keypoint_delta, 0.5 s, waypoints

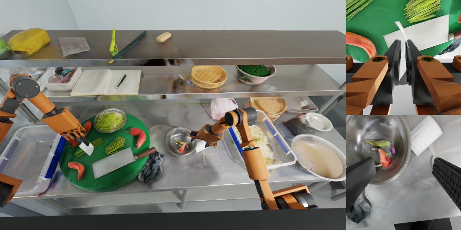R 149 726 457, -18 94 29, 93 26 -27, 71. L -371 630 388, 26 97 -5, 95 -24 19, 6. Base. Camera 853, 2 75 67, 100 -2 0

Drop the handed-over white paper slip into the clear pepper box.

R516519561560528501509498401 L386506507443514497454502494 B500500500
